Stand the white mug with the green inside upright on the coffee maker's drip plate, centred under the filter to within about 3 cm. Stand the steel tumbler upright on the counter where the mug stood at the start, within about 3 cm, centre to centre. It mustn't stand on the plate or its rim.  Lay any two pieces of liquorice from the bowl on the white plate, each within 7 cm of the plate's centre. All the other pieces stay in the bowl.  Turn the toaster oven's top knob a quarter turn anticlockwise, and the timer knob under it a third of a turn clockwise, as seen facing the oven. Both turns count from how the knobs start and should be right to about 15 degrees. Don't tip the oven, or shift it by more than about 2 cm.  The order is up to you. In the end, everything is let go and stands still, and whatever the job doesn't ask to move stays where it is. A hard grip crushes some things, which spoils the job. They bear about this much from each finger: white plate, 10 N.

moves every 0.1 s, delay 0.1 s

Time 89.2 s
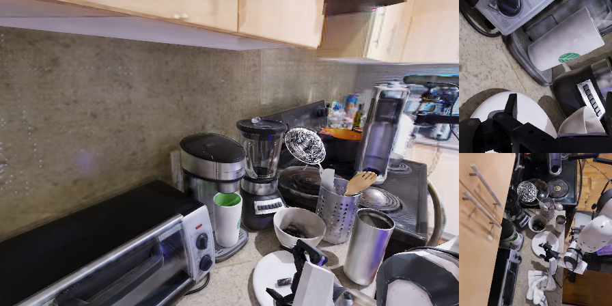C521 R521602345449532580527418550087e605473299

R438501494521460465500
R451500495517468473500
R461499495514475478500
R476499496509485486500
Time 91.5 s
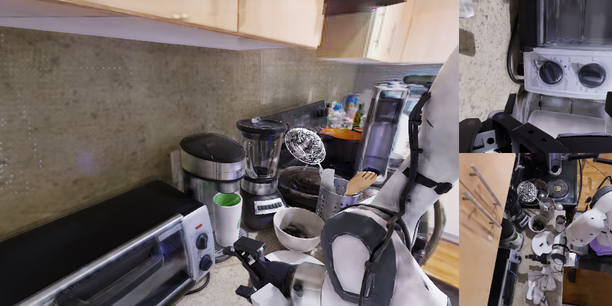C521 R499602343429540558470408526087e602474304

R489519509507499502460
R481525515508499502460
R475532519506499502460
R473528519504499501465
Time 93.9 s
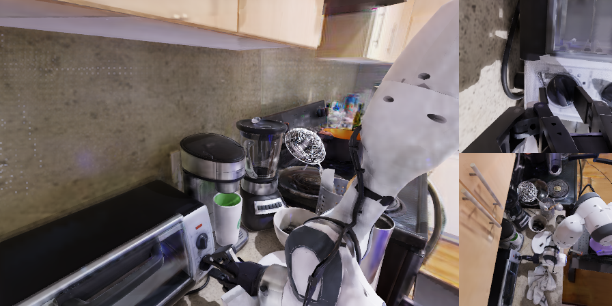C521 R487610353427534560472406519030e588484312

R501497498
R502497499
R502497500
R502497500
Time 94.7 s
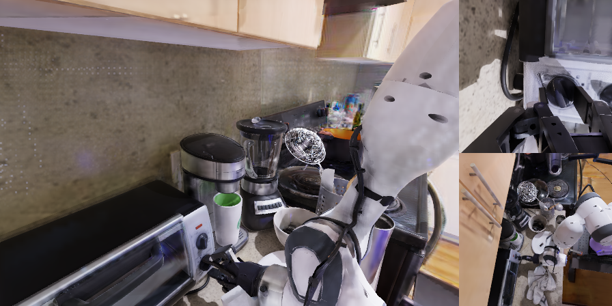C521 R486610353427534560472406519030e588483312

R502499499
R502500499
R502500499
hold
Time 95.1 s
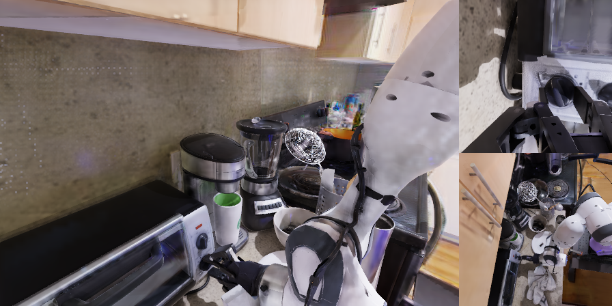C521 R487610353427534559472406519030e589483312

R500501501
R498501503
R496502504
R495502505
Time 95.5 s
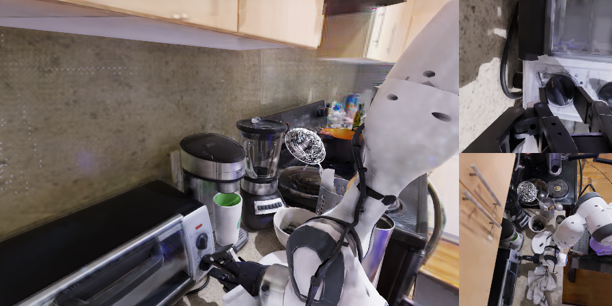C521 R487610353427534560471406519030e589483312

R493503505500500500470
R492503505500500500470
R491503504500500500473
R492504503500499500482
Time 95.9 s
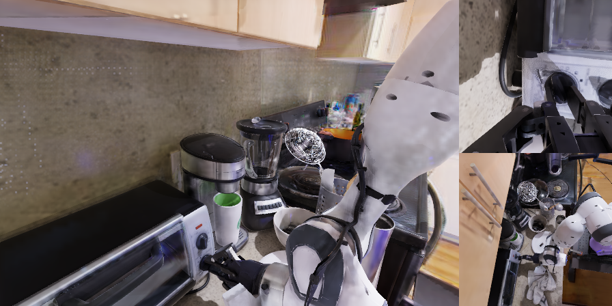C521 R487610353428534560471406519015e589483312

R491503503500499501489
R491503503500499501489
R491503503500499501489
R491503503
R491503503
R491503503
R491503503
R492502501495502505490
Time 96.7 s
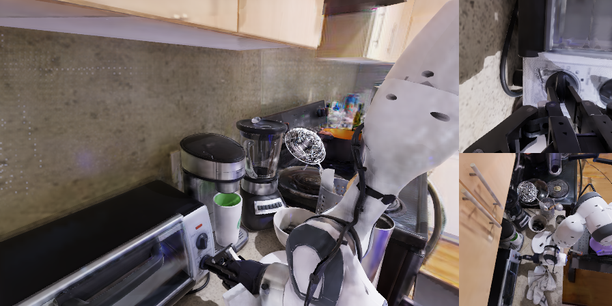C521 R487610354428534560471406519011e589483312

R493502501491504509490
R492503502481509517490
R491503503473512523490
R490503504464517531490
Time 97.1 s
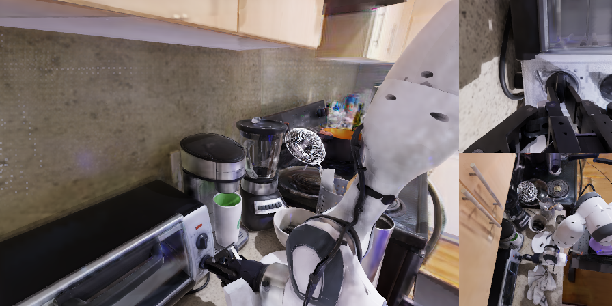C521 R487610354428534560481407530011e589483312

R488503505457520537490
R487503506453522540490
R486503507452523542490
R486503508451523543490
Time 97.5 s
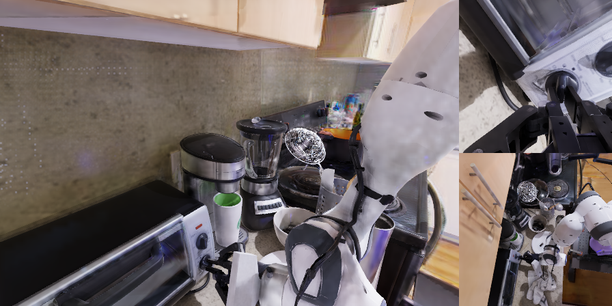C521 R487610354428535560519427566011e589484315

R486502509451524543490
R487501509455522540490
R487501509459521537490
R487501510467517530490
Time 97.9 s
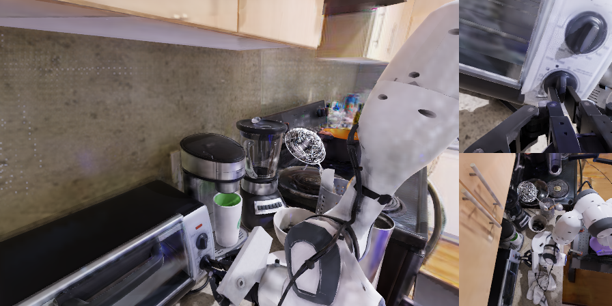C521 R487611353428535559555478580010e590484318

R488500510474514525491
R488500510483510517491
R489500510490507511491
R490500510495505508491
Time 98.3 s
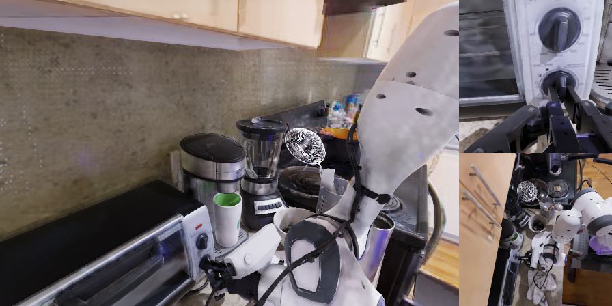C521 R487611353428536559566508575010e591484319

R490500510497504506491
R500500500500500500491
hold
hold
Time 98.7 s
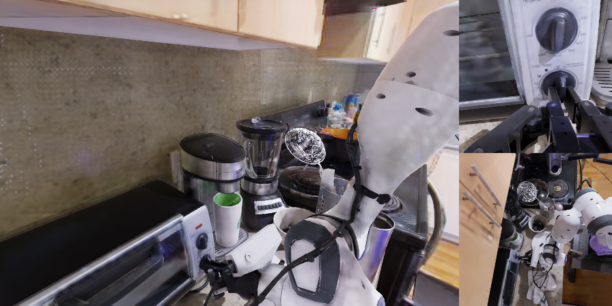C521 R487611353428536559566511574010e591484320

hold
hold
hold
hold
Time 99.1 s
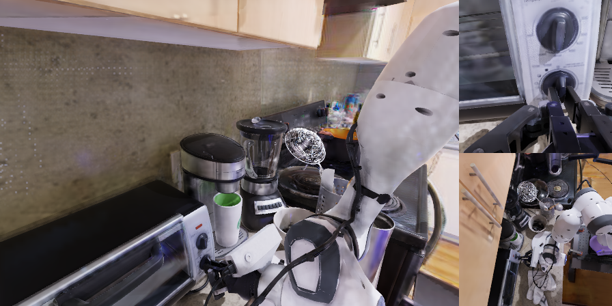C521 R487611353428536559566510574010e591484320

hold
hold
hold
hold
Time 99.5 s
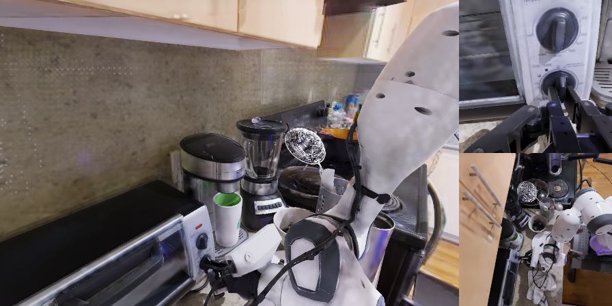C521 R487611353428536559566510574010e591485320

hold
R500500500500500501521
R500500500500500501521
R500499500500500501521
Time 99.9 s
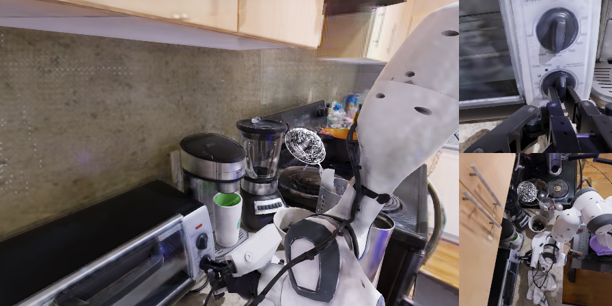C521 R487611353428536559566510574014e591485320

R500499500500500501512
R505491496
R510484492
R510473493502501505500
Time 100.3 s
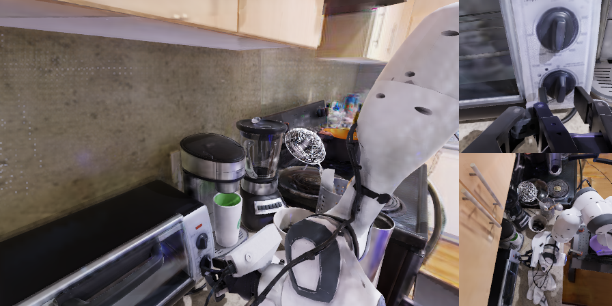C521 R487611353428536559566510575031e592484320

R510464495505502508500
R507458500507503511500
R505457502507503512500
R499468506505502510500
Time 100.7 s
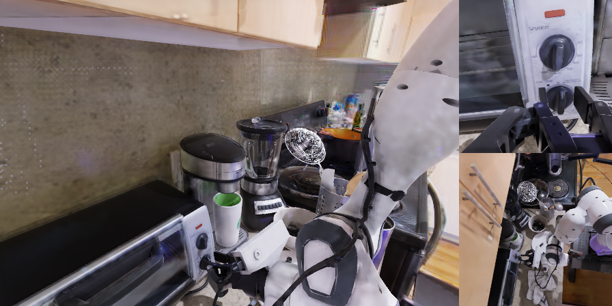C521 R488602352426528561565511575031e594481317

R494480508504502507500
R491489508502501504500
R490494507
R489496507
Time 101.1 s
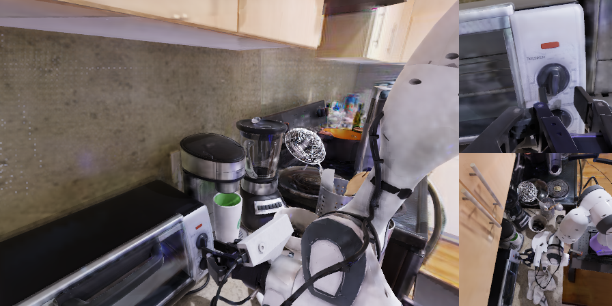C521 R487596354425521563566512574031e596480315

R489496508
R489497508
R489498507
R490500506
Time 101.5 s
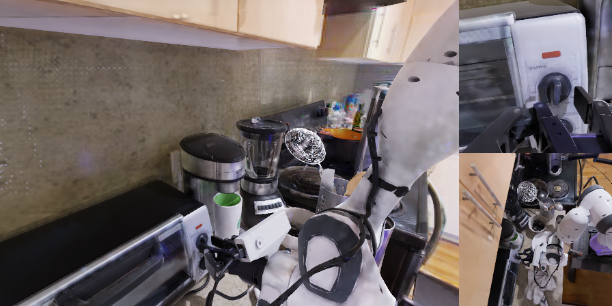C521 R486595355425519563566513574031e596480315

R492502504
R493503503
R494504502
R494504502
R494504502
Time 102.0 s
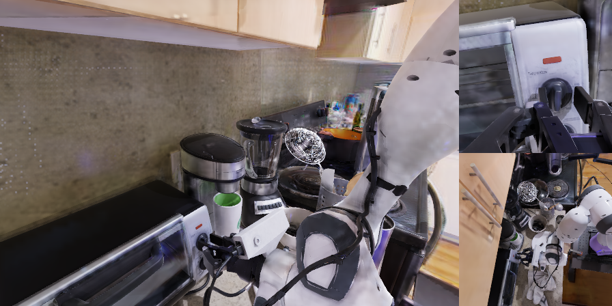C521 R485594356425518563566513574031e596480316

R494504502
R495504501
R497503500
R498502499
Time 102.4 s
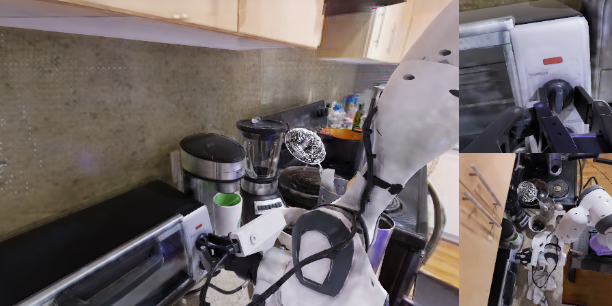C521 R484594357425520563566513574031e595480316

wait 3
R499499501
R498499502
R498499502
R498499502
R499499502500500500470
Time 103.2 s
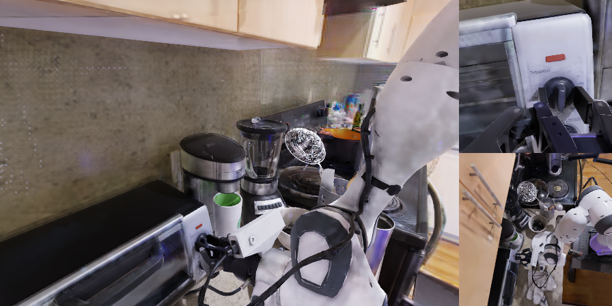C521 R484595356425520563566513574031e595481316

R499499502500500500470
R499498502500500500472
R500497502500501501482
R501497502500501501491
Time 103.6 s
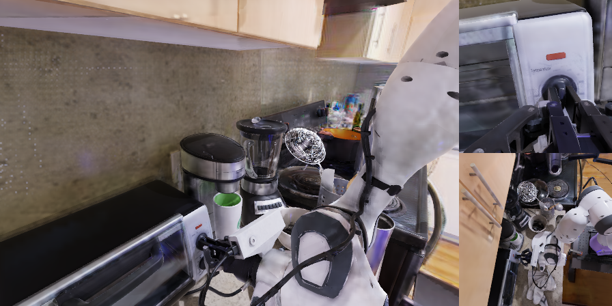C521 R484595356425520562565513575010e595481316

R501497502500501501491
R501497502500501501491
R501497502
R501497502
R501497502
R501497502
R510494494505499497491
R511494493509498493491
R511494493518496486491
R510494494526494480491
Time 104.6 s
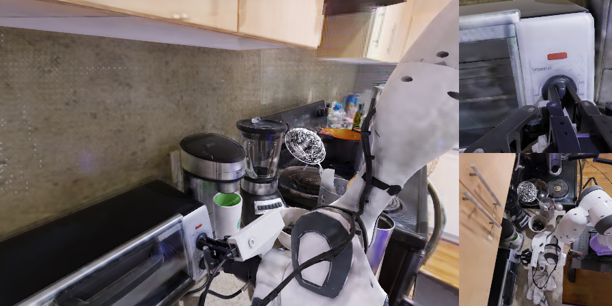C521 R484595356424520562565507576010e595481316

R509495495535492472491
R507495496541490467491
R506495497545489463491
R506495497547489462491
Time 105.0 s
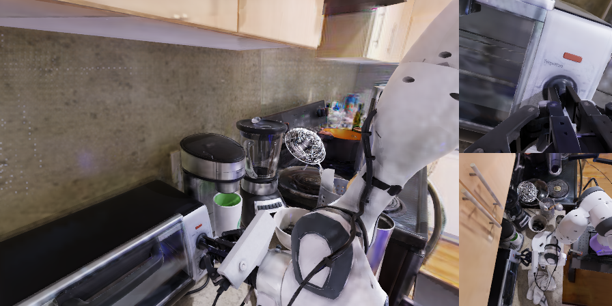C521 R484595356424520562554465577010e594480314

R506495497547488461491
R506495496547489461491
R506495496543490464491
R506496496539491468491
